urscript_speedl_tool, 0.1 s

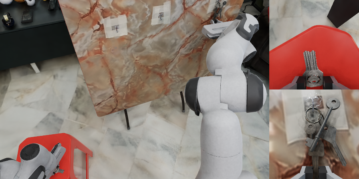R 418 671 890, -33 5 94, 94 8 32, 7. L -394 1046 235, 1 100 0, -37 0 -93, 22. Camera 1061, 0 83 56, 100 0 0

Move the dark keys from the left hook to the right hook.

speedl(in_tool([-0.007, -0.003, 0.004, 0.00, 0.00, 0.00]), a=5) # right
rq_move(239) # right
speedl(in_tool([0.001, 0.003, -0.003, 0.00, 0.00, 0.00]), a=5) # left
rq_move(178) # left
